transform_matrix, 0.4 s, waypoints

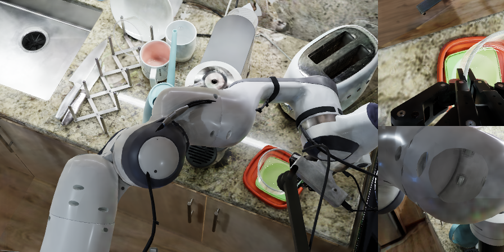R 405 -470 90, -10 31 -95, 59 79 19, 6. Camera -27 -217 1256, 45 3 -89, 7 -100 0
matrix: -0.803 0.587 -0.101 0.405 0.536 0.787 0.306 -0.470 0.259 0.191 -0.947 0.090; gripper: 0.006

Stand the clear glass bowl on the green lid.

matrix: -0.789 0.603 -0.119 0.420 0.555 0.782 0.284 -0.481 0.264 0.157 -0.951 0.080; gripper: 0.000
